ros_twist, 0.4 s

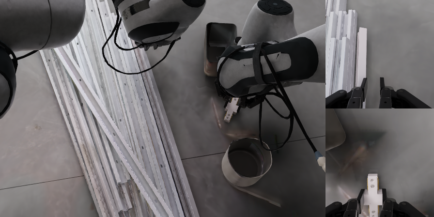R 483 -207 17, -14 6 -99, -37 -93 0, 33. L 657 37 40, 28 29 -92, 32 -93 -20, 26. Camera 47 -35 883, 43 2 -90, 6 -100 0

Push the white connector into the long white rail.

right_twist: {linear: {x: 0.001, y: -0.002, z: 0.001}, angular: {x: 0.00, y: 0.00, z: 0.00}}
right_gripper: {position: 0.000}
left_twist: {linear: {x: 0.008, y: -0.019, z: 0.010}, angular: {x: -0.01, y: 0.01, z: 0.01}}
left_gripper: {position: 0.026}
